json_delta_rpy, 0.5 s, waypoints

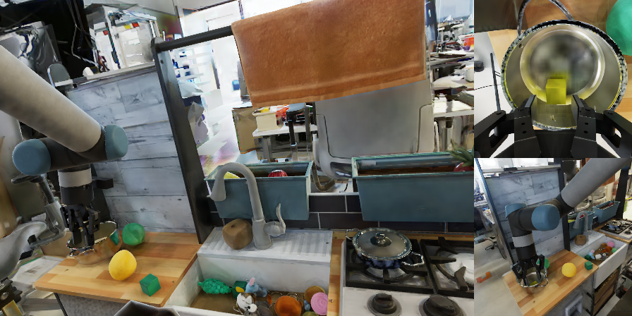R 628 421 62, -20 9 -98, -8 -99 -8, 44. Camera 179 -294 428, 86 41 -30, 37 -91 -19

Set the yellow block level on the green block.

{"arm": {"position": {"x": 2.6, "y": -0.7, "z": -27.5}, "rotation": {"roll": 0.2, "pitch": -0.3, "yaw": -0.1}}}
